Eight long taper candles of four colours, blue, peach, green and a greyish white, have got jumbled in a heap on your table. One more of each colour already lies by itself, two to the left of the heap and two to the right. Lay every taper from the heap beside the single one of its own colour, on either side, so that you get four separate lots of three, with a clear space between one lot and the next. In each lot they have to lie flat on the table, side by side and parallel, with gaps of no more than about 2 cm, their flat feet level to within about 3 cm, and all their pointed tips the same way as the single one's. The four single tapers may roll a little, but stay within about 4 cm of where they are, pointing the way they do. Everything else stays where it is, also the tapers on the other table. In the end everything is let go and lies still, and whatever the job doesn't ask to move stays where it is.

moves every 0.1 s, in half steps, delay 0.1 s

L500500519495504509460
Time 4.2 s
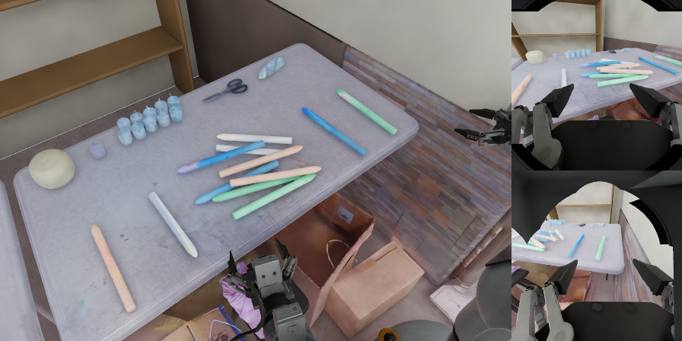C552 R634671428428527564567502574099e726682303 L494674338471526592595500530099e567684203

L499502537489508517460
L498502553485514521460e393458490
L497504562481516523460e369440495
L497506566477518526471
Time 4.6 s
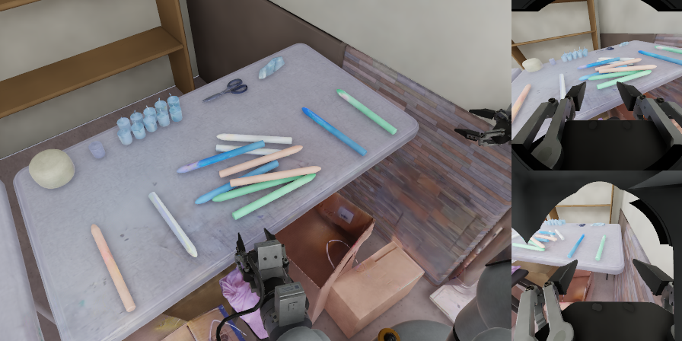C552 R634671428428527564567502574099e726682303 L493674346474531591596514523052e554679203

L497508566475518525483
L493508564476518523495e364410529
L494508562477520521500e364386534
L493510561476522520500
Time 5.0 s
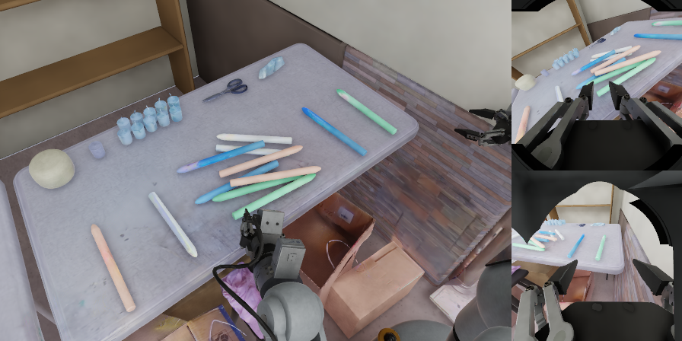C552 R634671428428527564567502574099e726682303 L494675360480542589594533506030e526664208

L491510560475522518500
L489510559476524516500e414416574
L488510558476524516500e442488586
L487508560476526516500
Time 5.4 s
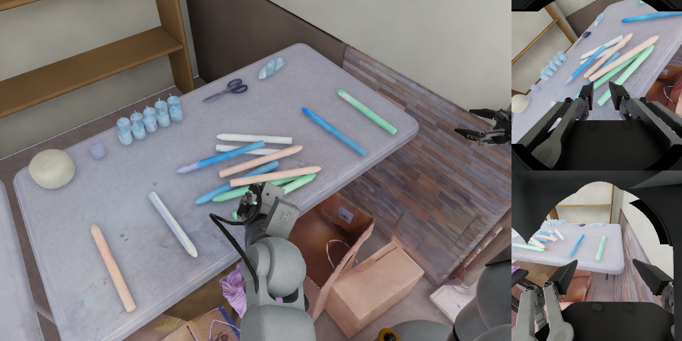C552 R634671428428527564567502574099e726682303 L494678372490555583588543482030e506646221

L491502565479526511500
L487504560479526508500
L488506558478528505500
L486506557479528504500
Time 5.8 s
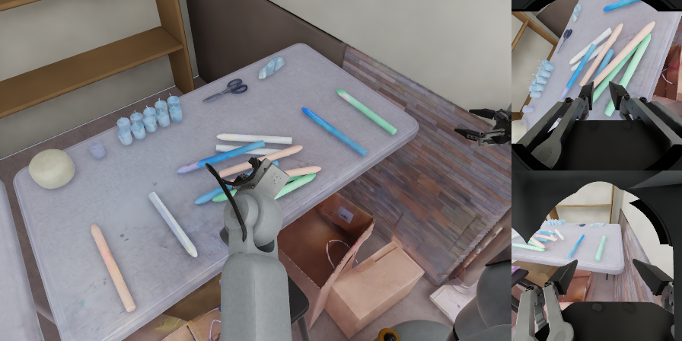C552 R634671428428527564567502574099e726682303 L494680384501568573578545457030e499651242

L486508557481528505500
L485510554480528502500
L486512553479530499500
L485512552480530497500
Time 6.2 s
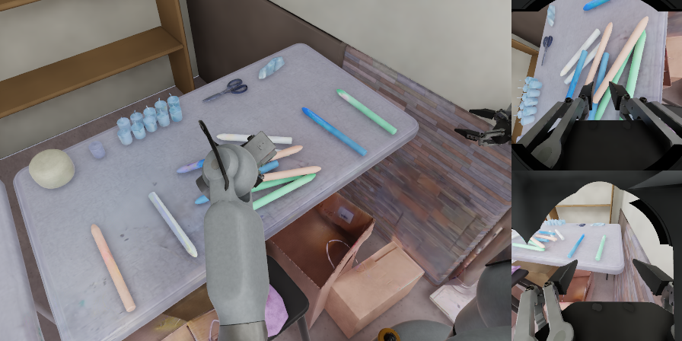C552 R634671428428527564567502574099e726682303 L494681393514577562566540436030e495650261

L484512549482528496500
L484508530489514498500e498462560
L484508526490512496500e499458551
L488510523489518495500
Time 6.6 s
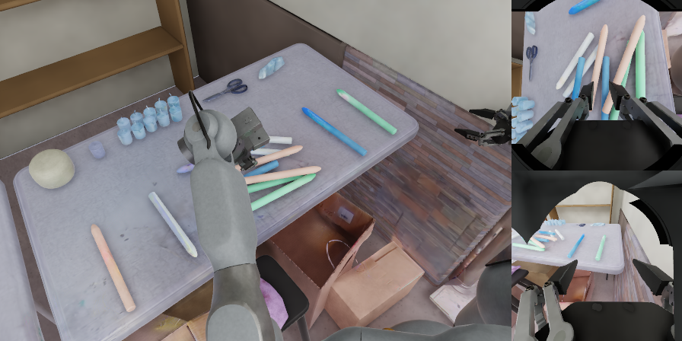C552 R634671428428527564567502574099e726682303 L494684403527583548551530420030e495643282

L493508531489518495500
L488506516493508496500
L489506514495506497500e504468531
L493506512495508497500e506462532
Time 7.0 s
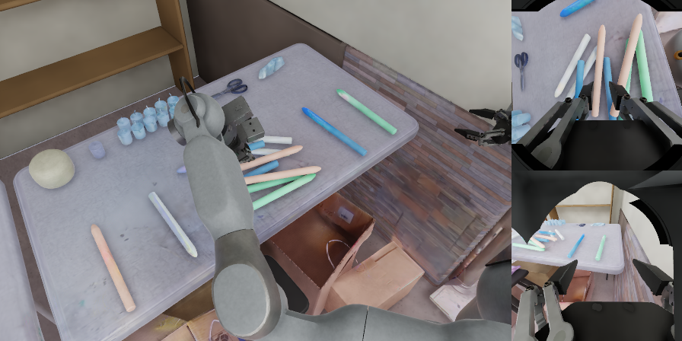C552 R634671428428527564567502574099e726682303 L493685407534585541543524413030e497639293

L493504515494508499500
L493504512495508497500
L494504513496508495500
L493504515496508495500e519470545
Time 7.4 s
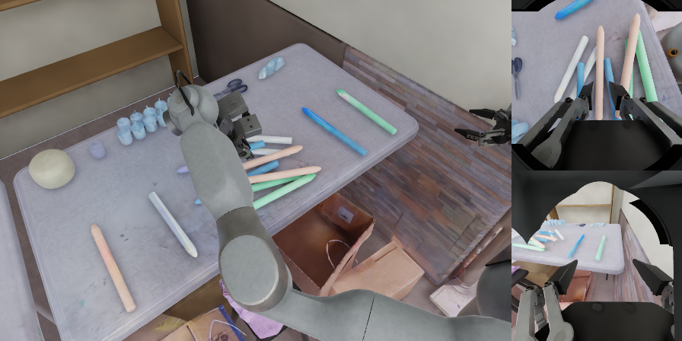C552 R634671428428527564567502574099e726682303 L493686410539585534536520409030e499633301

L492504509497504498500e513468532
L487504502
L492502498
hold
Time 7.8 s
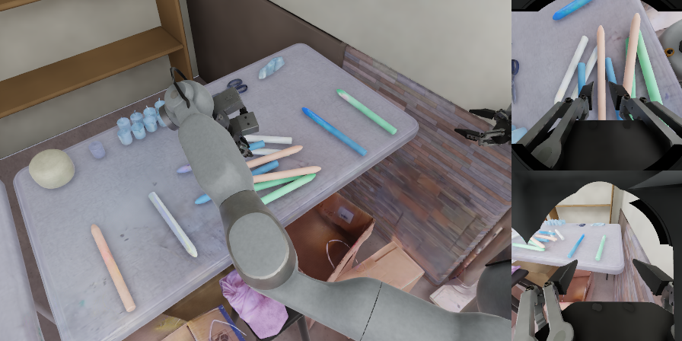C552 R634671428428527564567502574099e726682303 L493686412541586532534518408030e501629306

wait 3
L501526506
L502552508
L503568507
L500564504
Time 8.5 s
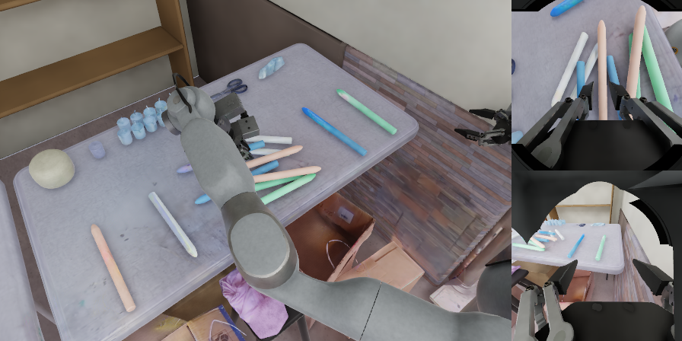C552 R634671428428527564567502574099e726682303 L493692413541585532534518408030e502631307

L499550506
L500542504e508500514
L498530503e505494510
L494522499
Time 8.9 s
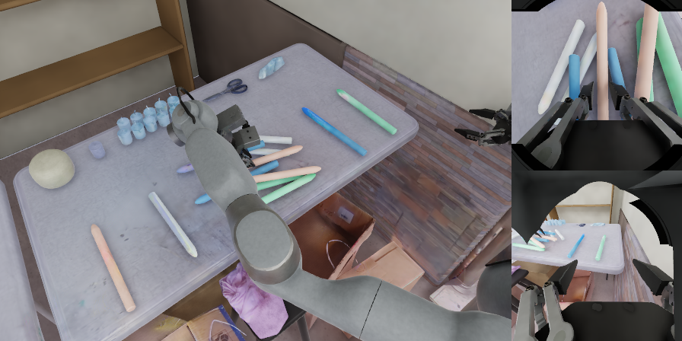C552 R634671428428527564567502574099e726682303 L494702414542585532534518408030e504634309

L496510502
L501508503
L500506500498500499479
L499504497498500499479
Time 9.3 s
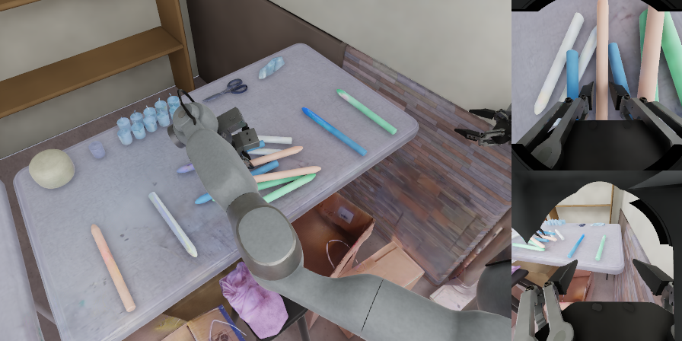C552 R634671428428527564567502574099e726682303 L493703415541585532534518408027e504634310

L500502500500500500485
L500502500500500500486
L501502498500500500486
L499492497
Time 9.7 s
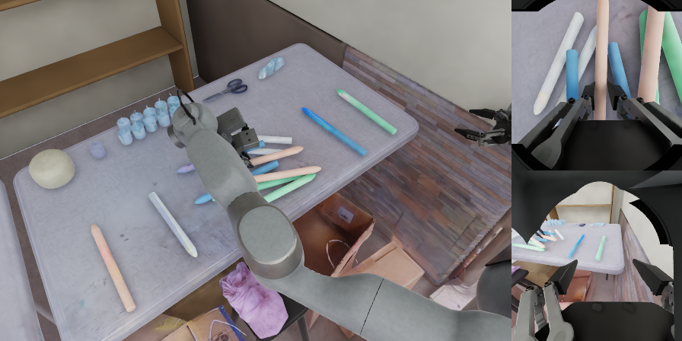C552 R634671428428527564567502574099e726682303 L493704415541585532534518408024e505634311

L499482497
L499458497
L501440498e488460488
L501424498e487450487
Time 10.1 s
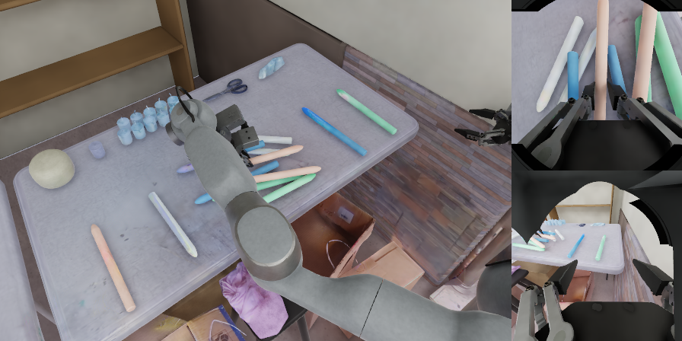C552 R634671428428527564567502574099e726682303 L493699414542585531534517408024e504631310

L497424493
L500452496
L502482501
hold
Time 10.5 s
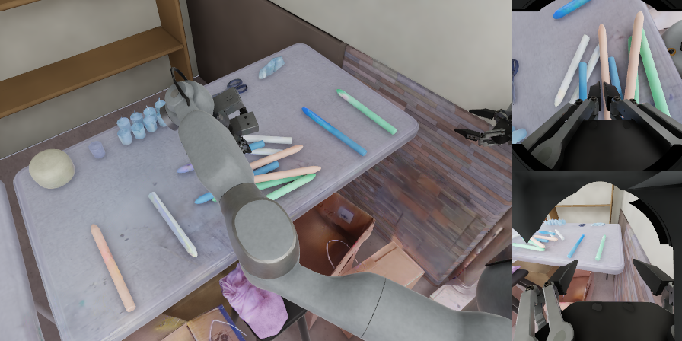C552 R634671428428527564567502574099e726682303 L493687413541585532534518408009e502624308

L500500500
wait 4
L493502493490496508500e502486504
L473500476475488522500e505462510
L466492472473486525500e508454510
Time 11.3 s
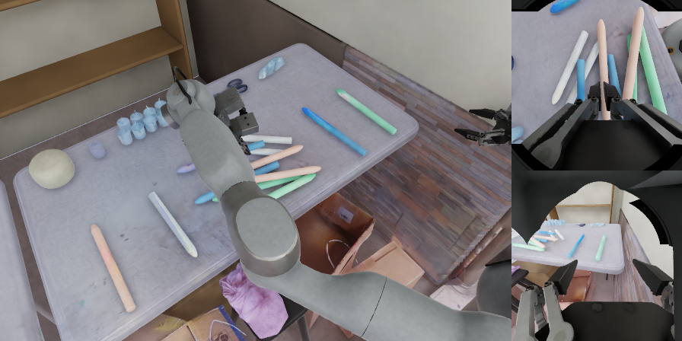C552 R634671428428527564567502574099e726682303 L491688411537589528536514408009e502623308

L481490486487492513500e502472504
L493500493
hold
hold
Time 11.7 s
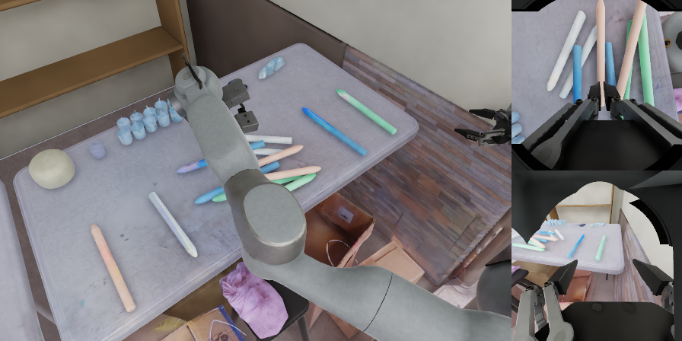C552 R634671428428527564567502574099e726682303 L488688409528594521540509409009e503618309

hold
hold
L501526503499500502518
L501548506499500502518
L503546502500502500513
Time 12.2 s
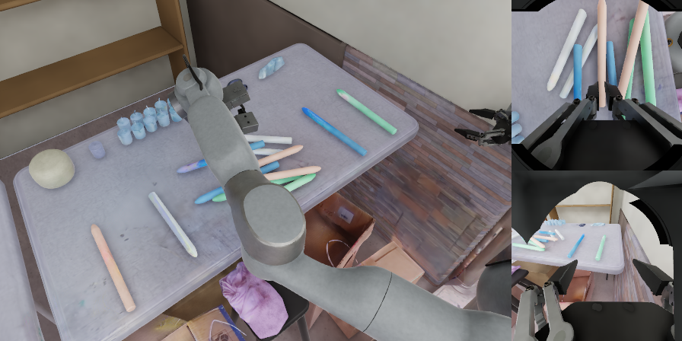C552 R634671428428527564567502574099e726682303 L488690409528594522540509409018e503619310

L499536502
L498532503e504500505
L501532503e505496508
L497526501
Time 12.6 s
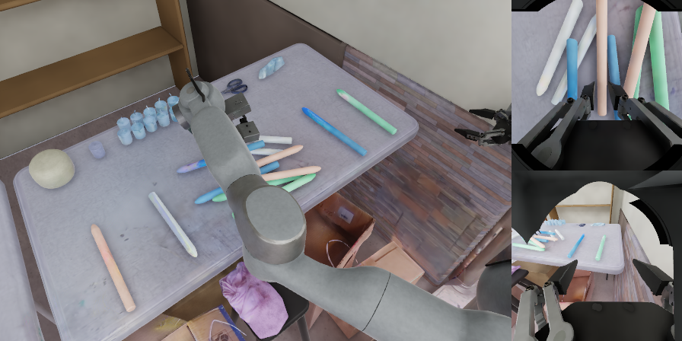C552 R634671428428527564567502574099e726682303 L489698410529593522539509408026e504622310

L496518502
L500514500
L500514500
L499514502
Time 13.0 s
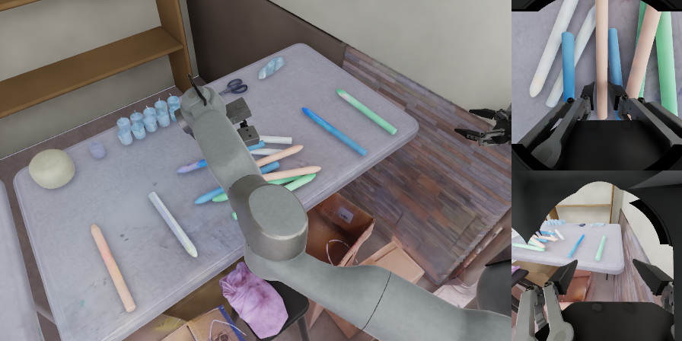C552 R634671428428527564567502574099e726682303 L488701410528594522539509408026e504622311

L500512500
L500512500e503492507
L499512502e505490508
L497510501
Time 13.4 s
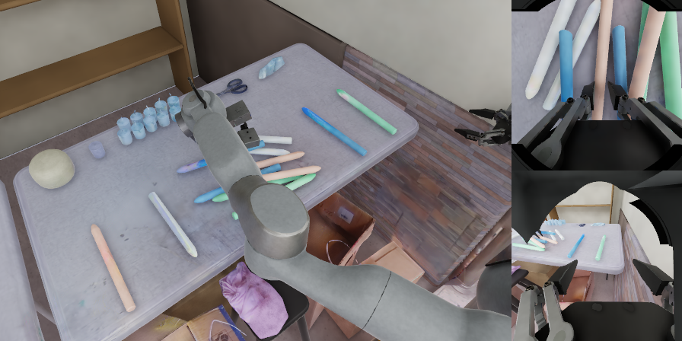C552 R634671428428527564567502574099e726682303 L489704410529593522539509409026e504622312

L497506501
hold
hold
L500502500499500502483
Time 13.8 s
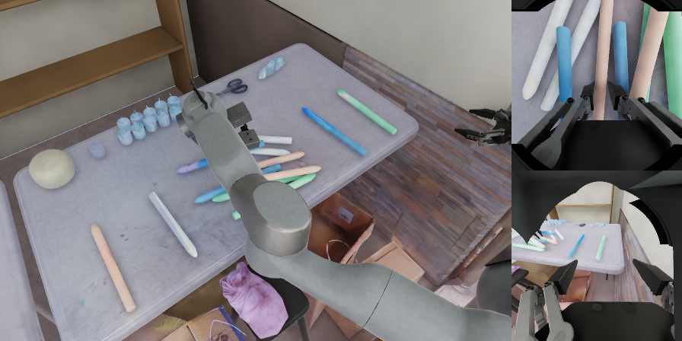C552 R634671428428527564567502574099e726682303 L488705411528594521539509408026e505622312

L500502500499500502483
L500500500500500500487
L500500500500500500488
L500500500500500500488
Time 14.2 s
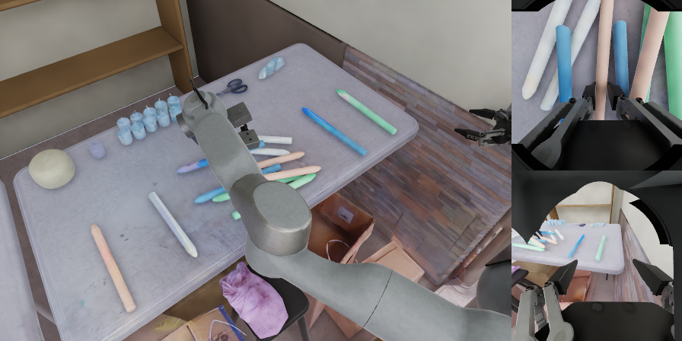C552 R634671428428527564567502574099e726682303 L488705410528594521539509409022e505622312

hold
hold
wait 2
L500500500500500500514
L500500500500500500507
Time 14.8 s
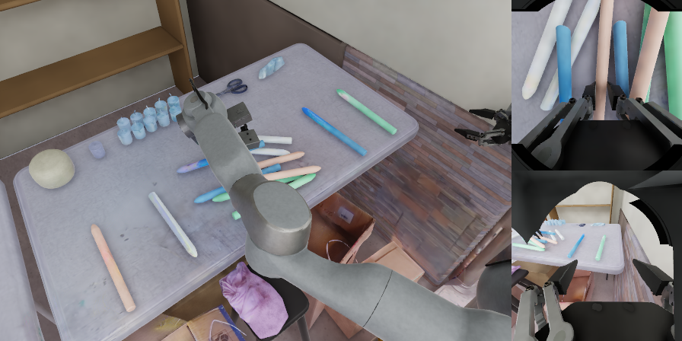C552 R634671428428527564567502574099e726682303 L488705410528594521539509408022e505622312

hold
hold
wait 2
L499504502496508500500
L498506503491518499500
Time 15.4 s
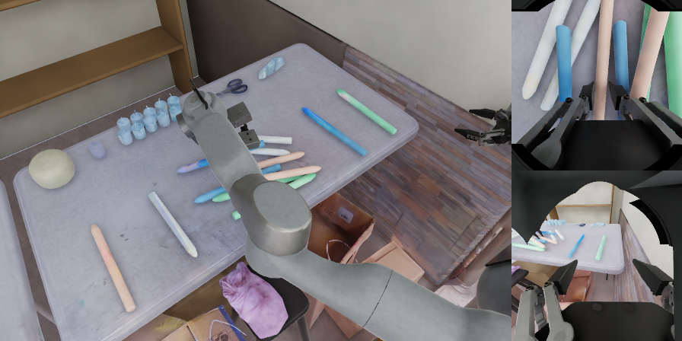C552 R634671428428527564567502574099e726682303 L488705410528594520538509408029e506622314

L496504507496512500500
L486500503
L486498496500496500480
L499500502500498500480
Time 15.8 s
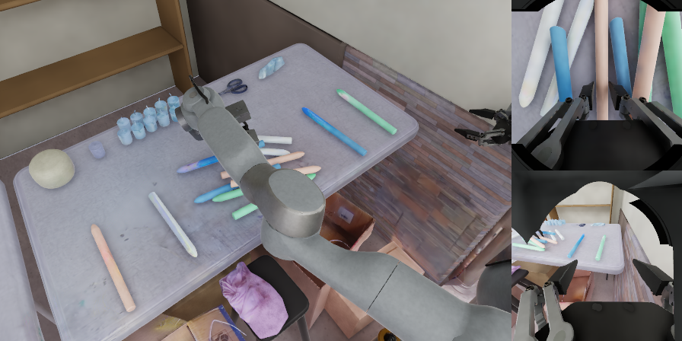C552 R634671428428527564567502574099e726682303 L488706411529594515532506405026e511624321

L501500503500500500486
L500500500500500500488
L500500500500500500488
L500500500500500500488
